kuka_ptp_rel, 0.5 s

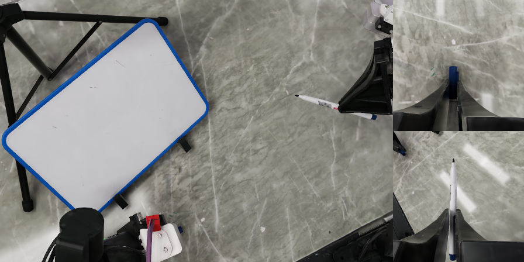R joints -35 94 57 -70 -61 -75, 247 -325 118, 39 79 -47, 64 -60 -48, 9. L joints -38 94 27 23 44 34, 187 29 19, -3 -87 -50, -100 4 0, 12. Camera 143 -4 755, 25 -12 -96, -44 -90 0

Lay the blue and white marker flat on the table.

R: PTP_REL {A1 -0.05, A2 0.00, A3 0.06, A4 0.01, A5 0.01, A6 -0.02}
R: GRIP(0.0)
L: PTP_REL {A1 -0.11, A2 -0.10, A3 -0.40, A4 0.83, A5 -0.23, A6 -0.28}
L: GRIP(30.1)
